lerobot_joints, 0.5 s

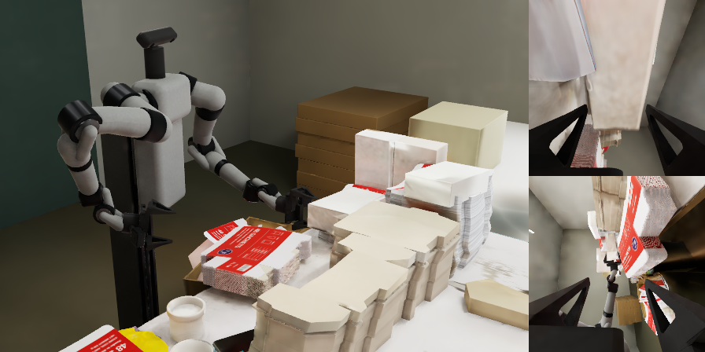R joints 20 114 -80 -139 120 -34 -76, 123 -198 148, 85 49 -17, -15 -8 -99, 89. L joints 24 40 -19 -118 112 -7 -19, 458 129 111, 96 -28 4, -1 10 99, 89. Camera 928 -1587 881, -33 88 -34, 94 35 0
{"right_j1.pos": 20.5, "right_j2.pos": 114.1, "right_j3.pos": -80.1, "right_j4.pos": -139.2, "right_j5.pos": 120.2, "right_j6.pos": -34.4, "right_j7.pos": -75.5, "right_grip.pos": 99, "left_j1.pos": 24.0, "left_j2.pos": 39.6, "left_j3.pos": -18.6, "left_j4.pos": -117.8, "left_j5.pos": 112.2, "left_j6.pos": -6.9, "left_j7.pos": -18.6, "left_grip.pos": 99}

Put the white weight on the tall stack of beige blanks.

{"right_j1.pos": 20.5, "right_j2.pos": 114.1, "right_j3.pos": -80.1, "right_j4.pos": -139.2, "right_j5.pos": 120.2, "right_j6.pos": -34.4, "right_j7.pos": -75.5, "right_grip.pos": 99, "left_j1.pos": 18.5, "left_j2.pos": 35.2, "left_j3.pos": -20.7, "left_j4.pos": -112.5, "left_j5.pos": 111.3, "left_j6.pos": -6.1, "left_j7.pos": -17.6, "left_grip.pos": 99}
